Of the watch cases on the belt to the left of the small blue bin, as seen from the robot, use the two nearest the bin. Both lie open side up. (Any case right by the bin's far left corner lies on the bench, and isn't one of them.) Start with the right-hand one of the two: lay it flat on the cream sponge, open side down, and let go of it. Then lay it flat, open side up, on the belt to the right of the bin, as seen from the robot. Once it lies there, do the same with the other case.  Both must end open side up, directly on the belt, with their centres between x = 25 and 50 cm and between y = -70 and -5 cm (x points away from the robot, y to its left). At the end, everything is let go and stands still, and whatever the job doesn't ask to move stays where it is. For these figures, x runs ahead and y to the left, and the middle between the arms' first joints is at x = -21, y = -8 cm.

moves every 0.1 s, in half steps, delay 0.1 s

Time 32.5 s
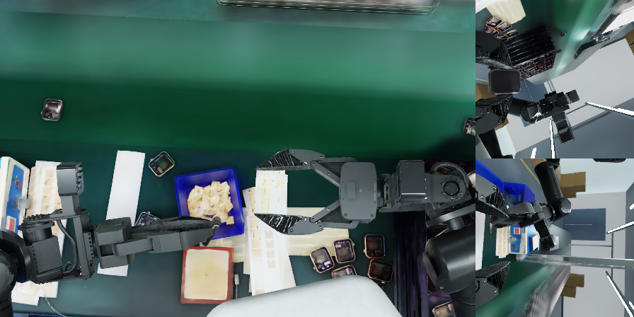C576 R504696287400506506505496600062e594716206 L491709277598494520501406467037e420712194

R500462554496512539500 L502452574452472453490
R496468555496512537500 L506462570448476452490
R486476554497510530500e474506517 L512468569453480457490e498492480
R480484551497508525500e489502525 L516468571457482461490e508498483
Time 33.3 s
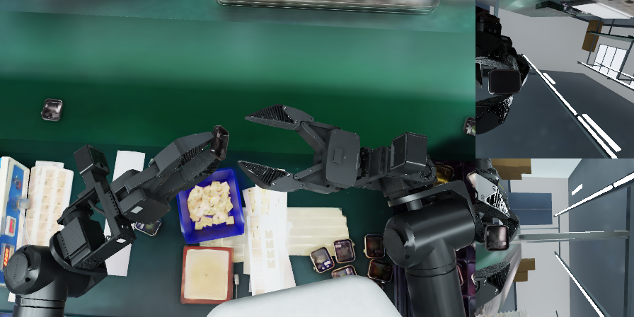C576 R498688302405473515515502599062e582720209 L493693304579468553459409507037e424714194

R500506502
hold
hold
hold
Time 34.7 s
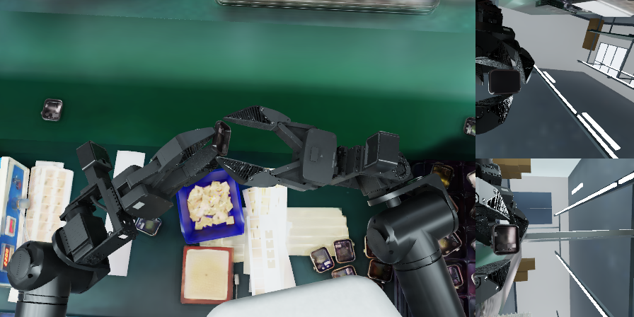C576 R492692303405474515515502599045e586718214 L493693305579468553459409507037e424714195

R498500500500500500490e519494506
R498500498500500500490 L500500498500500502514
R498500498500500500490 L500500498500500502514
R510500501 L484502504500500502517
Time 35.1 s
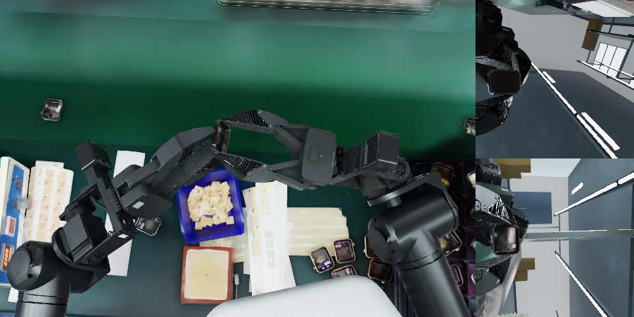C576 R491692303405474515516502599045e588718214 L493692305579469553459409507045e423714195

R524498501e531490505 L465504514500500504511
R540512514e537488508 L443516531501490522506
R545530523499502494490 L432528540500482538500
R551556538494506479490 L436530536502478552500
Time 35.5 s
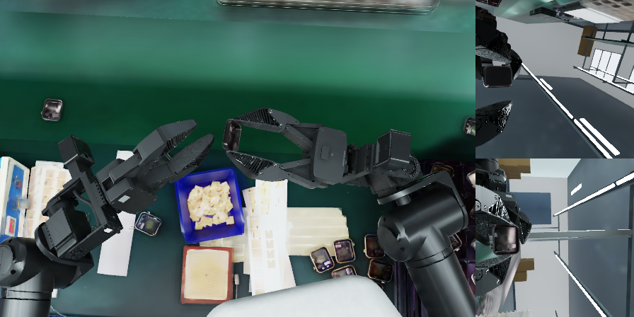C576 R498695305404475516516502599045e593716215 L484696310579480558472404506055e418711195

R554568546490510469490 L443528531501476560500
R552578552489512459490 L447522526501476562500
R548584551487512455490 L449522526503478564500
R544580549489512455490e535476526 L449524526503480564500e467476496
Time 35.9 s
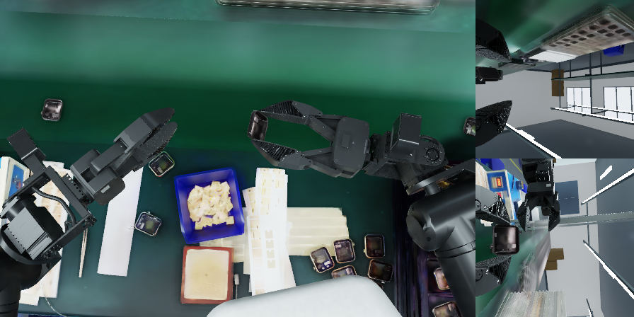C576 R508712315403504524524506597045e601712219 L473704316569515571516401505055e412707193

R540582548489512455490e524480531 L447524526501480564500e466478504
R536584546487512455490 L444530525499484564500
R533586544487512453490 L445528527499486564500
R527588541489512455490 L439532533499488564500
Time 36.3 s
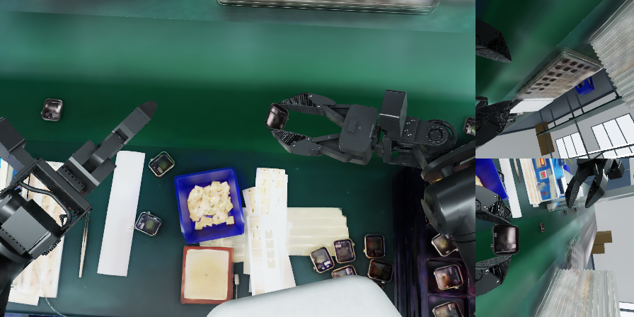C576 R516732324413539530535507593045e605708226 L460712322544544578559420511055e406703196

R525588539489510455490 L441534533497492565500
R522596534487510453490 L430542536493496565500
R518592534487510455490 L426546539489500564500
R511588527490508465490 L410560541483506562500
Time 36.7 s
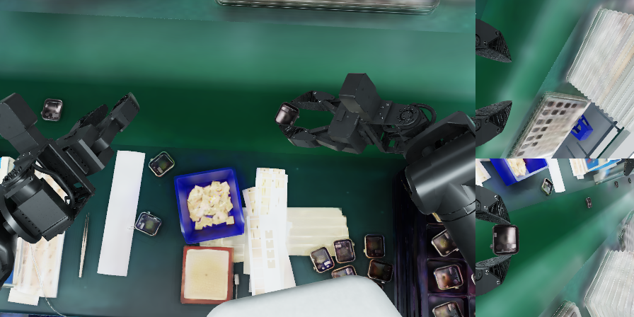C576 R522752331433568531545503589045e603705236 L445721329515563576589457518055e397696208

R511586523493506473490e461504533 L404566541479512561500
R510578513496504484490e469508512 L390574543470518552500
R503562506 L392578539462526541500
R508546503 L386578537457530527500
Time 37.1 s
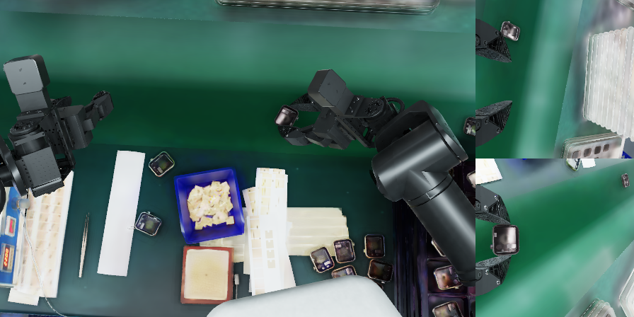C576 R523766335443576531548500588044e597706242 L426738336500580560600495507055e391684227

R506534499 L389582533451532516500
R504522502 L400584528462520506500
R504520500 L424586523476512499500
R504512500500500498514 L457582509488506497500
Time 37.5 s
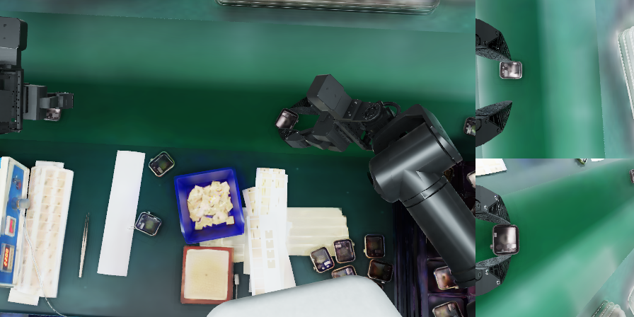C576 R523771335443576531548500588045e596706241 L406756341504593536599500489055e393678245

R502506500500500498511 L478570503
R502502502500500498509 L496540500
R504502502 L499516494
R504502502
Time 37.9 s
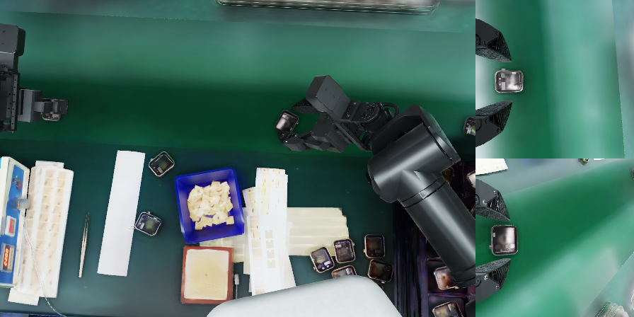C576 R523772335443577530548500588054e596706242 L404765341504594534599500489055e396679248

hold
hold
hold
hold
hold
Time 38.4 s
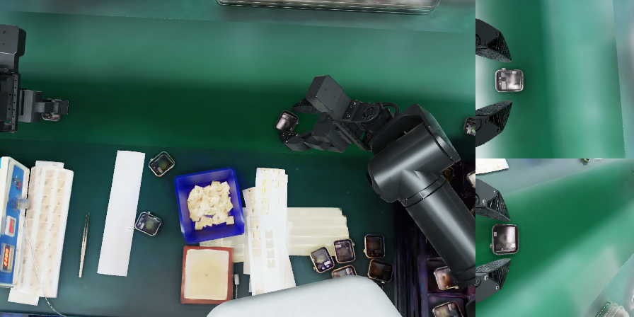C576 R523772335444577531548500588055e596706242 L404765341504594534599500489055e396679248

hold
R502474498 L498516500
R502448496 L498534500
R503414490 L499540494
R510398479 L503532494
R513410476 L502522498
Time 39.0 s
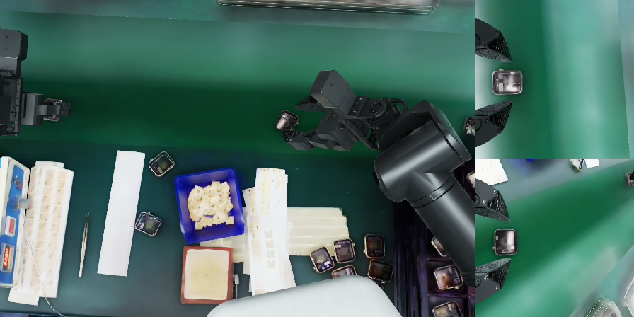C576 R525758332444578530548501588055e600704242 L403770341504594535599500489055e396680248

R511428477 L504520498
R506464483 L504514496498500500472
R501488492 L504508496498500500472
R499502494 L502504498498500500478
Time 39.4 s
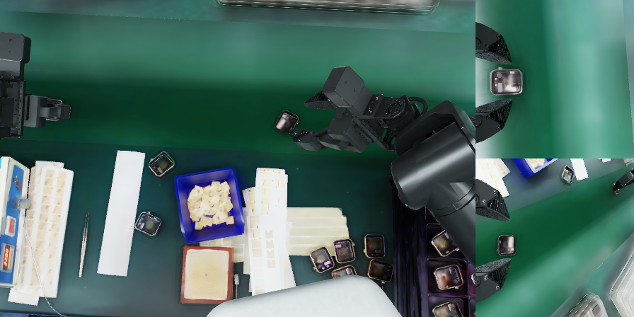C576 R527749329444577531548500588055e604702241 L403772341504594534599500489037e397681248

L502504498498500500491
L502504498500500500491
L502504498500500500491
L502504498
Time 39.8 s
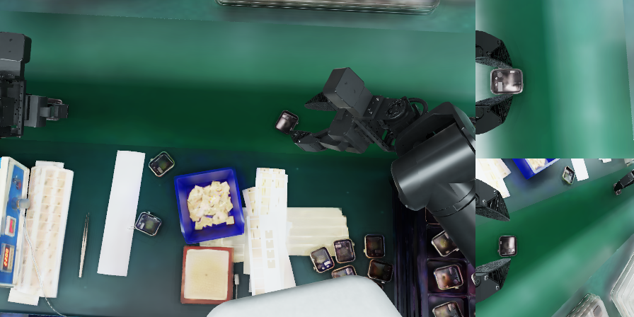C576 R527750329444577531548500588055e604702241 L403772341504594535599500489037e397681248

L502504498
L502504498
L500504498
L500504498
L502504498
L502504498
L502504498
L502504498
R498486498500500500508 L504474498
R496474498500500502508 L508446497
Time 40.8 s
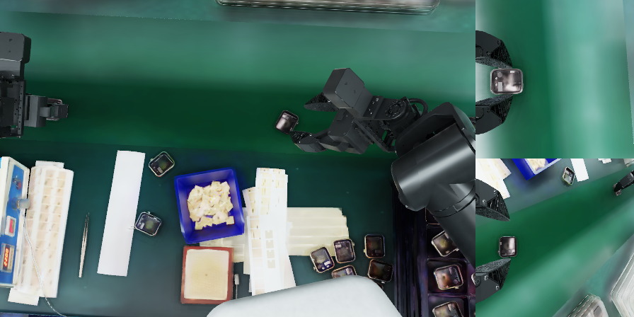C576 R527749328444577530548501588056e604702241 L404772340504594533599500489037e396680247

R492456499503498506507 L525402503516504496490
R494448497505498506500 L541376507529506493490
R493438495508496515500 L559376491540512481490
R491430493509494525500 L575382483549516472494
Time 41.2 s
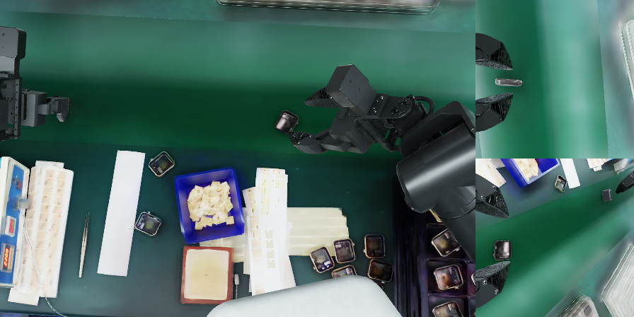C576 R524738327438572531545501589063e605702239 L414750341514586549599493484028e388673237

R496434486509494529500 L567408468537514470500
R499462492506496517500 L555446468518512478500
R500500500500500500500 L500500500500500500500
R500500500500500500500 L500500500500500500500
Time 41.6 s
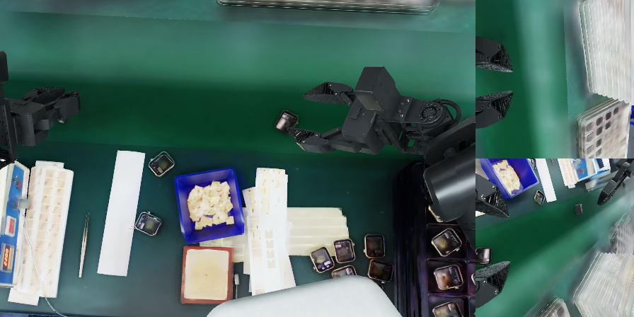C576 R523731325429563531543503590063e607703235 L422739337528574561596482477027e380658224

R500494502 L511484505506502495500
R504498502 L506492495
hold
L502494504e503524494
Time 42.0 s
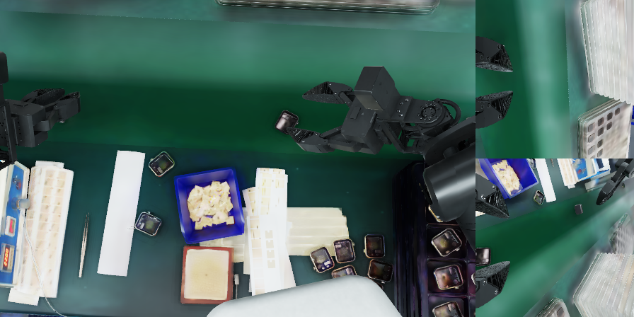C576 R523730325428562532543503590063e607703235 L424738337530573562595481476027e379657224

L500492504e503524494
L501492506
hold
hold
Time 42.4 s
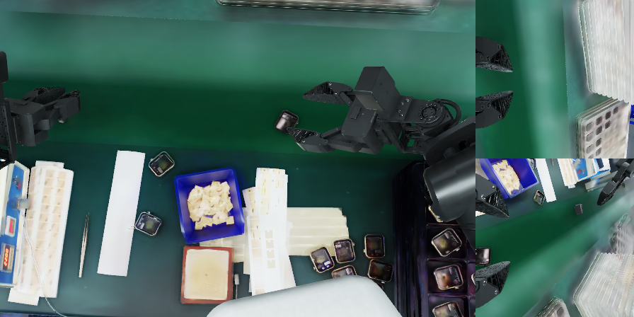C576 R523730325428562532543503590063e607703235 L424737337530572562595481476027e380659223

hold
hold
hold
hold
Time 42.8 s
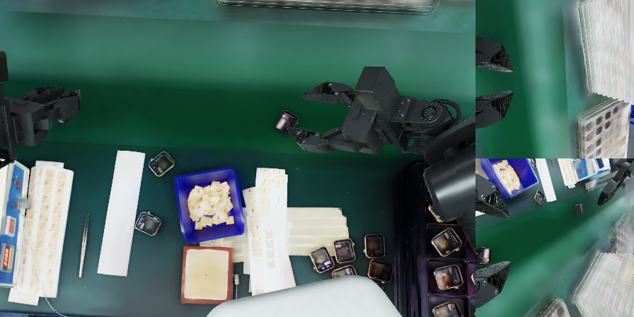C576 R523730325428562532543503590063e607703235 L424737338530572562595481476027e380659223

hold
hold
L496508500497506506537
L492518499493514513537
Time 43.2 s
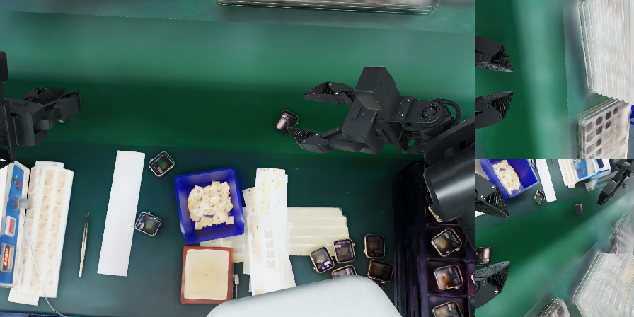C576 R523730325428562532543503590063e607703235 L423738337529574561595483474035e380661225

L493514505490524519528
L495512507489532525511
L499504512489538529500
L501508508488540532500
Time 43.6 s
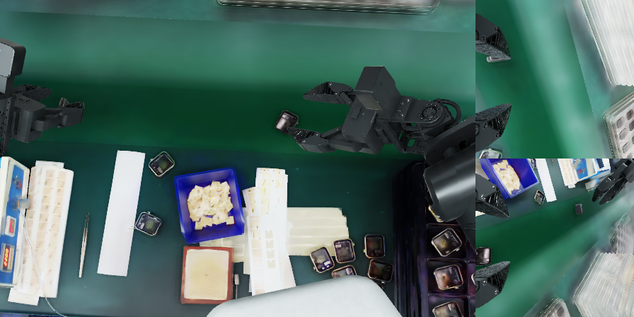C576 R523730325428562532543503590063e607703235 L420743336526584547589498454063e384667232

L501510508486540534500
L503514506484542534500
L504514504484544534500
L502518500484542536500
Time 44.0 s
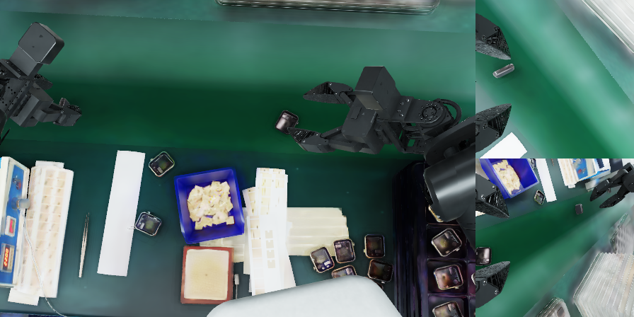C576 R523730325428562532543503590063e607703235 L419745337515594531569512429063e389668244

L498520496482542536500
L498522496482542536500
L494522499484542536500
L496522496482544536500
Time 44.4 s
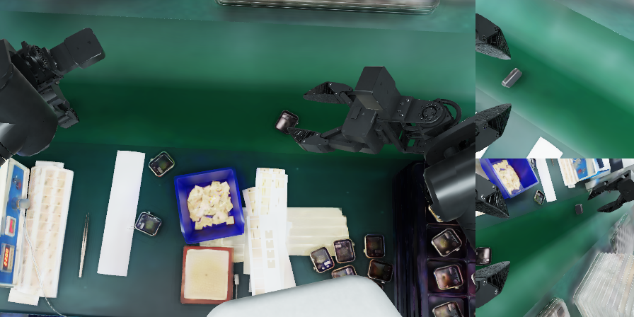C576 R523730325428562532543503590063e607703235 L418749337496598518540518410063e394666254

L492520497482542538500
L492520499482542538500
L492522499482542536500
L490520499482542536500
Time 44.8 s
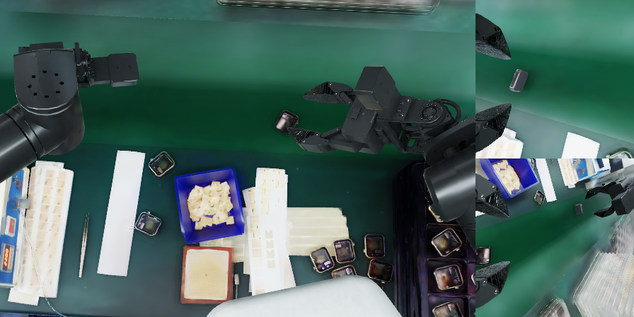C576 R523730325428562532543503590063e607703235 L416753338474596511506513401063e399664261

L490520497484538536500
L490518499486536534500e522508520
L490526499488524521500e517516510
L487538495493514513500
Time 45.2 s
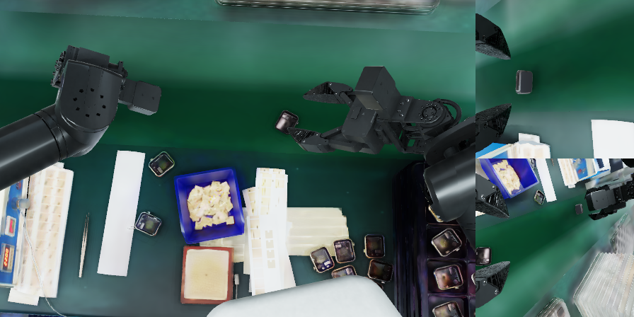C576 R523730325428562532543503590063e607703235 L415757338457589511480502402063e404665266

L489526495497506506500
L495512494
hold
hold
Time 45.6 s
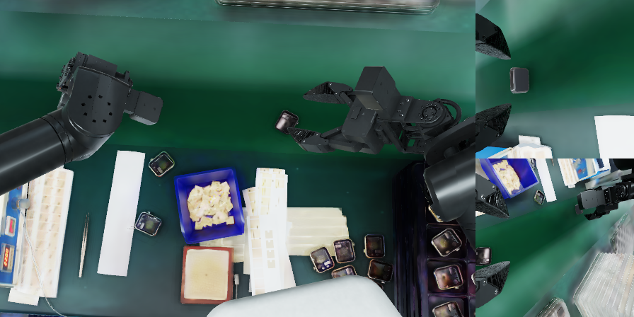C576 R523730325428562532543503590063e607703235 L414760338454588511477500403063e405667266

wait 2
L490520503
L481540506
L480546502
L486540502
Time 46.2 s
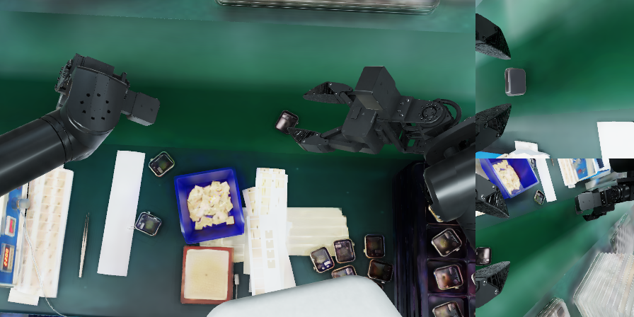C576 R523730325428562532543503590063e607703235 L411766339454588511477500403063e406668266

L494528501
L496520498
L498510498500498500471
L498504498500498500471
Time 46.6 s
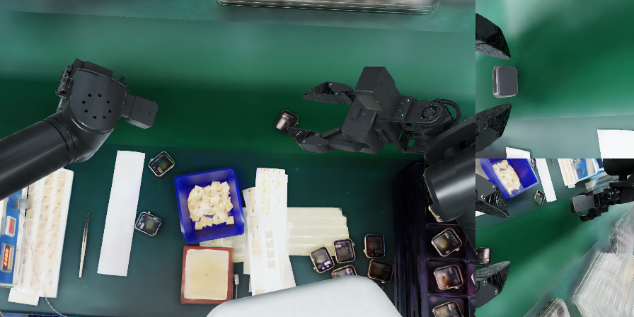C576 R523730325428562532543503590063e607703235 L410770339454588511477500403058e408671267

L500502500500498500478
L500502500500500500491
L500500498500500500491
L500500498500500500491
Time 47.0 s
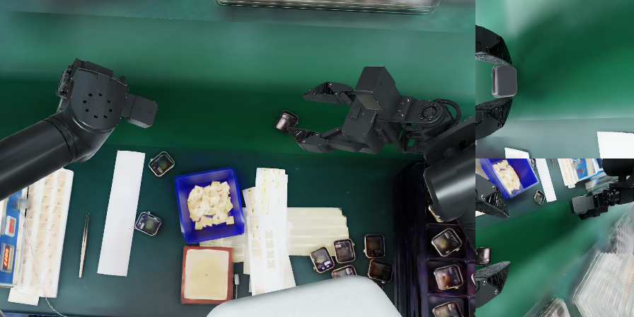C576 R523730325428562532543503590063e607703235 L410770339454588511478500402045e408671267

hold
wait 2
L502478496
L503456494
L518430484501498494490
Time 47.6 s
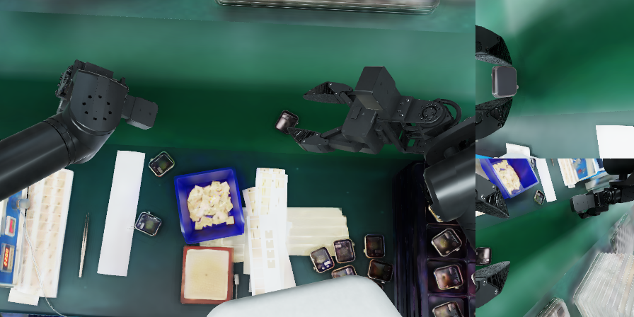C576 R523730325428562532543503590063e607703235 L410767337454588510478499402045e405669265

L532416466501498488490
L550418448501496472490
L563424436501492460490
L568434426502490451490
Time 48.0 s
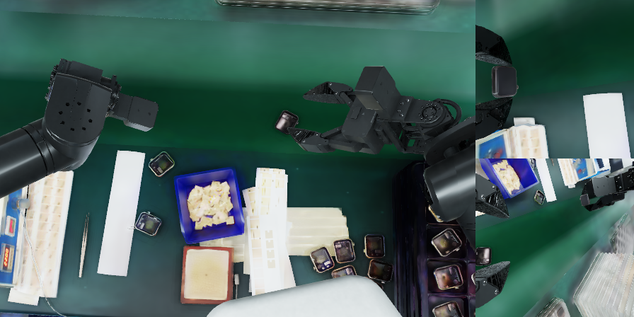C576 R523730325428562532543503590063e607703235 L420753326471595507483502402045e395662257

L574442423502490449490
L571454415500490450490
L575460417502490449490
L575468413502490449490
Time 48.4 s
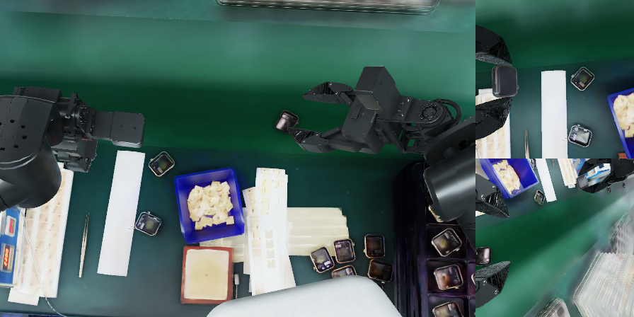C576 R523730325428562532543503590063e607703235 L436744308508599506492507401045e385656240

L574474411500490450490
L572484411498490452490
L570490411498490452490
L572500407498490450490
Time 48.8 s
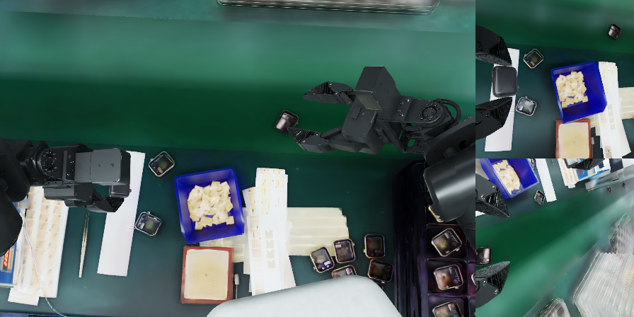C576 R523730325428562532543503590063e607703235 L453739291544589508502509400045e379649223

L571510403496488450490
L571522401494488450490e498472464
L573530401494490450490e499488492
L567546404493490455490
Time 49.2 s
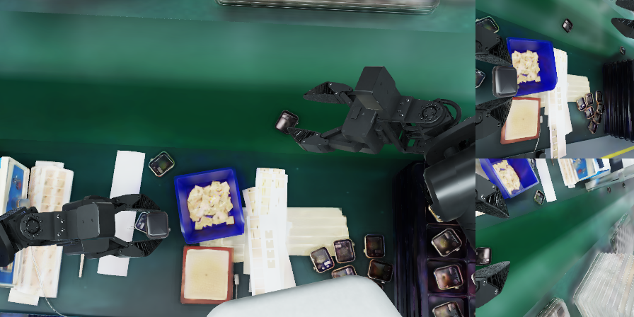C576 R523730325428562532543503590063e607703235 L470741273573566513512507401045e378646214

L570558407493490457490
L565570420492494469490
L556578431494498481490
L543566457497500490490
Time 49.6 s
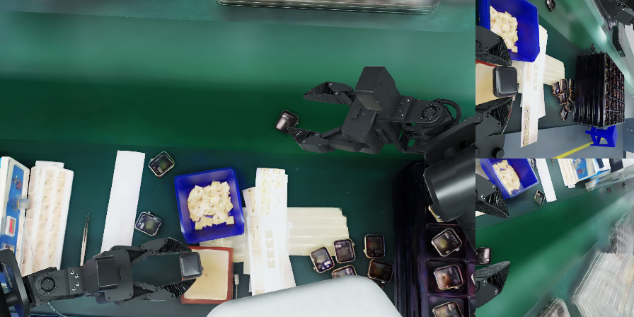C576 R523730325428562532543503590063e607703235 L483752259586548517518502402045e379656220

L529558471
L515532490
L506510495
hold
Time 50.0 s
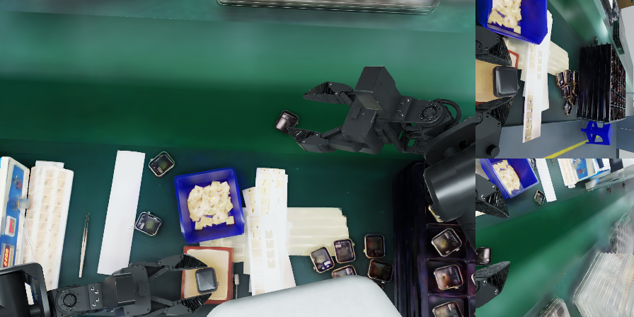C576 R523730325428562532543503590063e607703235 L487760255587547516518500402045e381665224

hold
L500516500
L498532500
L500536498
L500528498
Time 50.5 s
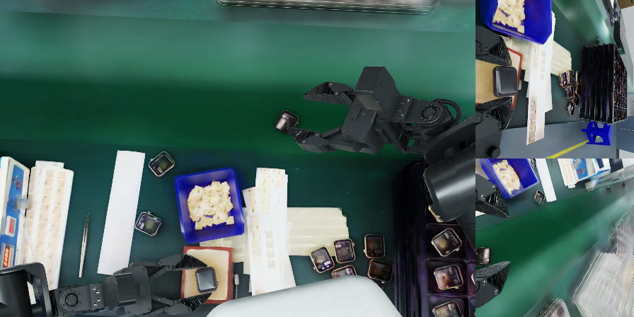C576 R523730325428562532543503590063e607703235 L487764256587547516518500402045e382667225

L502518498
L500516498
L502510500500500500514
L500506500500500500509
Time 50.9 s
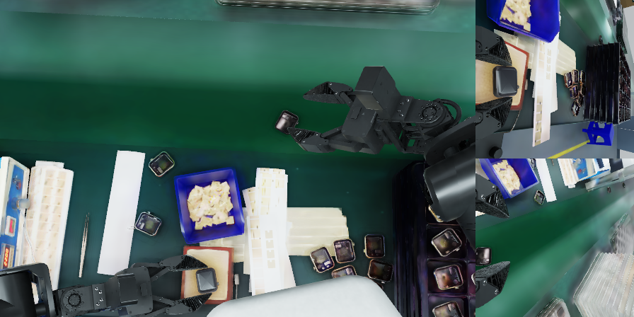C576 R523730325428562532543503590063e607703235 L487767256587547516518500402046e383670226

L502502498500500500506
hold
hold
hold
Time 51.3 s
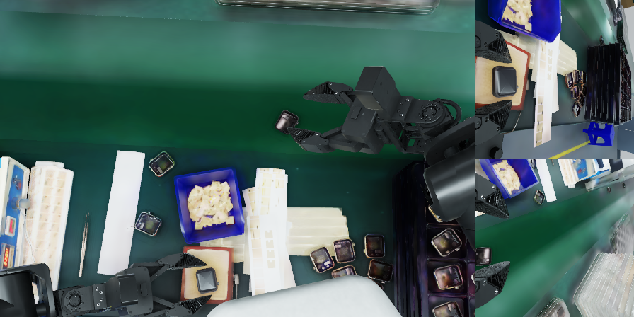C576 R523730325428562532543503590063e607703235 L487767255587547516518500402053e382668226

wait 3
L500488500497500510505
L500476500496500521505
L501462508496500533500
L501464508495500543500
L507458509496502535500
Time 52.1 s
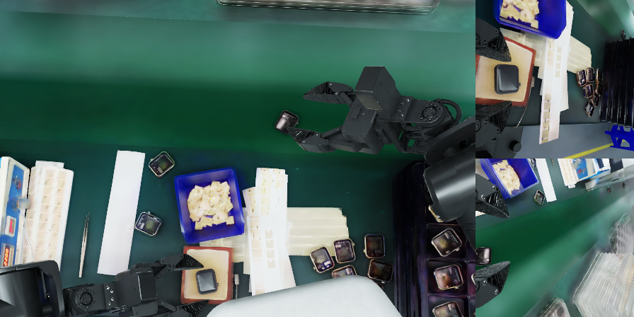C576 R523730325428562532543503590063e607703235 L485765254572568512518499402057e380662224

L509460509497502529500
L505476511500500516500
L513482509
L501498506
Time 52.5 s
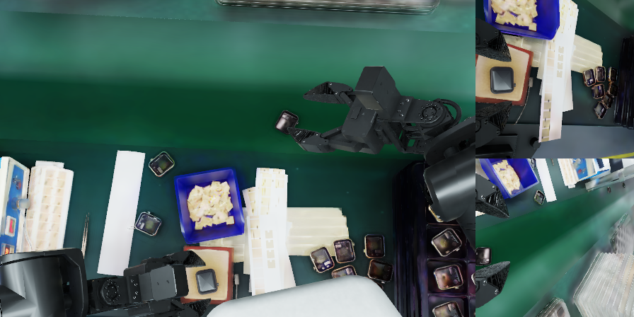C576 R523730325428562532543503590063e607703235 L486760255563577511518500402057e380660225

hold
hold
hold
hold
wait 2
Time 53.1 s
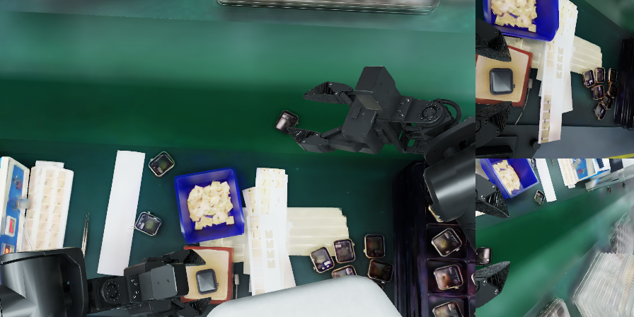C576 R523730325428562532543503590063e607703235 L486760255563577511518500402057e380660226

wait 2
L500518498
L500536498
L497538492
L499530492
L499522494
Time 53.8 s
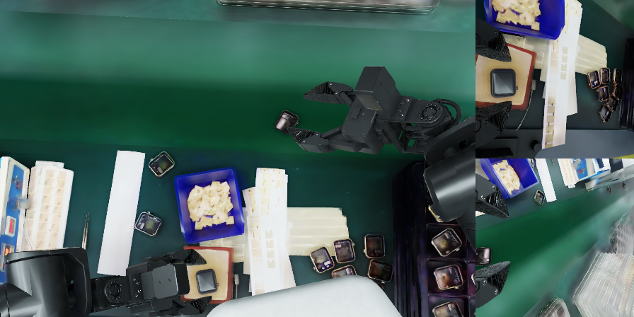C576 R523730325428562532543503590063e607703235 L487766256563577512518500402057e381663227

L499520494
L500512496500500500478
L500506496500500500478
L498504496500500500483
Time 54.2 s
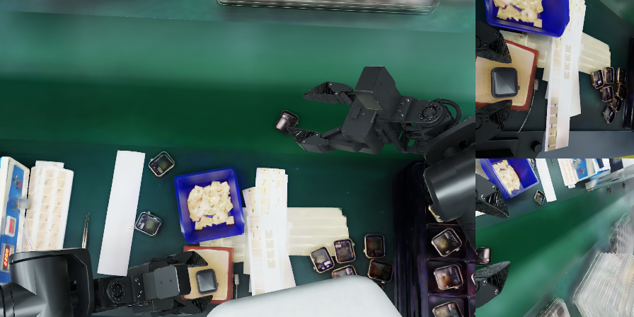C576 R523730325428562532543503590063e607703235 L487768256563577512518500402045e382664228

L498504496500500500491
L497504494500500500491
L498502496500500500491
hold
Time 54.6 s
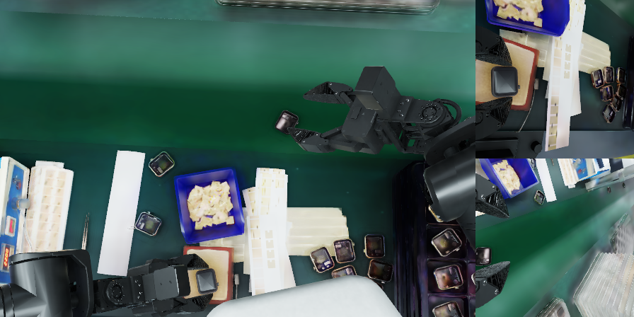C576 R523730325428562532543503590063e607703235 L487769255563576512518500402045e381664227

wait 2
R498488496500500500492 L500472500
R495478494500500500492 L500444502498498498490
R491460495502498504494 L507408511484490482490
R489452493505498507500 L506394517472484469490
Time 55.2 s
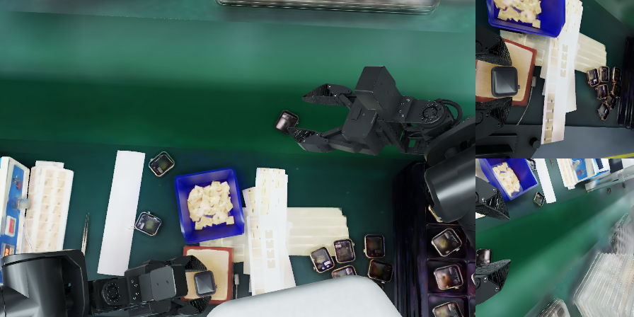C576 R523727324428562531542504591056e607703235 L487759253567574507520491402045e380659224

R487446489506496517500 L499400530467478461490
R484446484507494525500 L498412532461476458490
R486448482509492529500 L494422537459474458490
R485446478510492531500 L499420540461474458490
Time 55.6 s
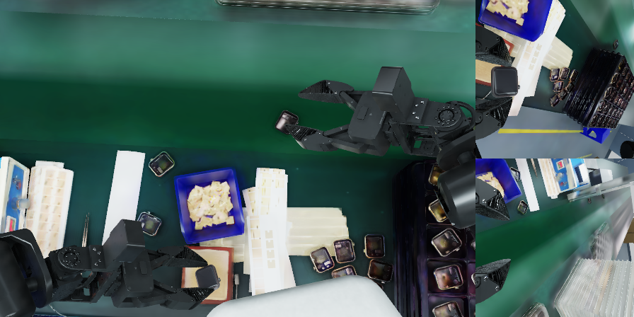C576 R520715321418548531537504593056e607705230 L488739258586551501528456415045e378651218

R487448475510492533500 L501424542461476458490
R485446474510492533500 L501424544459476458490
R483452474508494533500 L504426548459476456490
R481452472508492533500 L508428549461478456490
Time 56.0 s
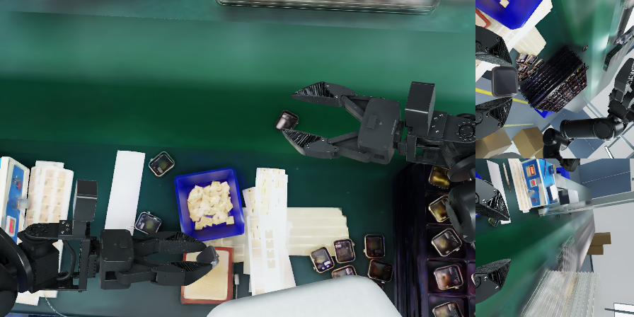C576 R516703316407524528530505595056e603710222 L489722266597522507521423439045e378651218

R480458468508492533500 L508434553459478456490
R480458468510492533500e455528463 L508436555457478457490
R474462467508492533500e450526466 L509440559459476456490
R472462469508492533500 L511442561459478456490
